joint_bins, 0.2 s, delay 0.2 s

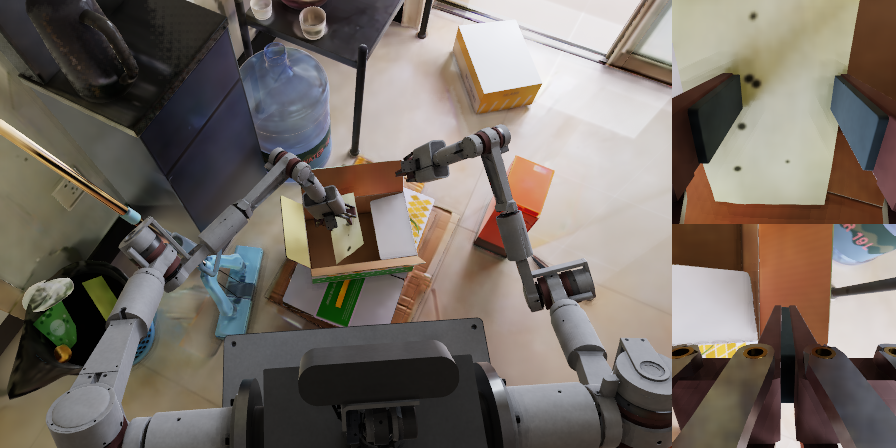R joints 142 -82 -109 -73 35 95 -76, 633 -159 329, 34 33 -88, 93 5 37, 0. L joints -142 -89 -31 55 -54 -77 -46, 553 5 207, 2 -27 -96, -7 96 -27, 50. Camera -31 40 1503, 41 -2 -91, -7 -100 -1

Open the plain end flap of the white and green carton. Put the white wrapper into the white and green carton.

128 128 128 128 128 128 128 0 133 116 125 99 133 145 142 143
